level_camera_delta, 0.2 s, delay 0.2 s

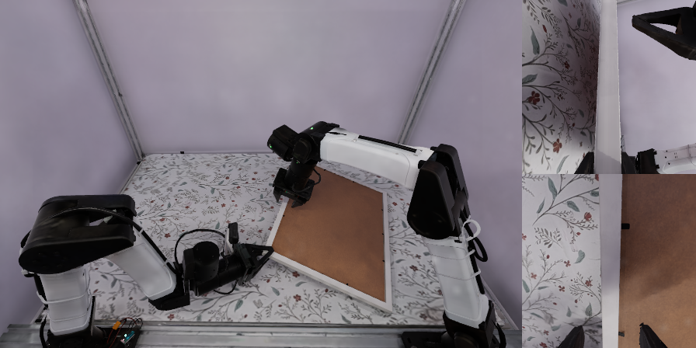R 64 518 507, -19 96 19, 92 25 -31, 39. L 8 560 364, 85 17 50, 24 -97 -8, 16. Camera 650, -1 63 77, 100 2 0

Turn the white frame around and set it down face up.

R539440489512495506501 L499502499500500500484
